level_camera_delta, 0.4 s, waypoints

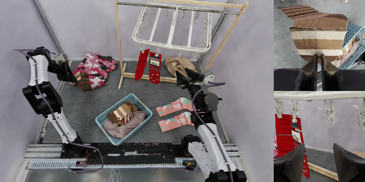R 235 520 487, -32 -39 86, 94 0 35, 49. L -360 687 559, 50 80 33, 82 -56 12, 5. Camera 891, 2 82 57, 100 -2 0

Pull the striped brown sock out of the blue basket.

R500500500500500500501 L496487523514499496495
